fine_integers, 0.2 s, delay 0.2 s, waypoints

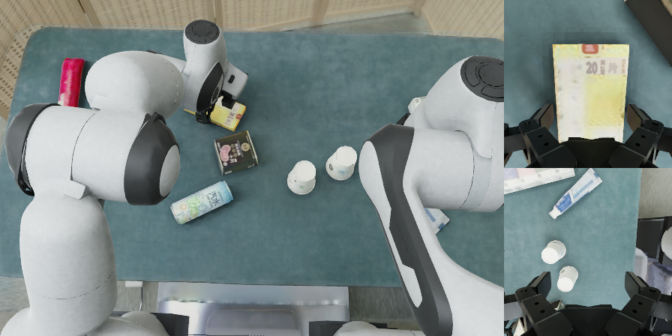R 329 -257 327, 0 1 -100, -100 1 0, 85. L 596 117 16, 0 0 -100, -92 39 0, 85. Camera 51 -1 1100, 33 1 -94, 5 -100 1
32912,-25700,32688,-22037,22215,97,8494,59628,11729,1600,17382,-26121,39,8494

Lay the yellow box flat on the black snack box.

32910,-25699,32686,-22037,22215,98,8494,59633,11749,1599,17392,-26067,-31,4500
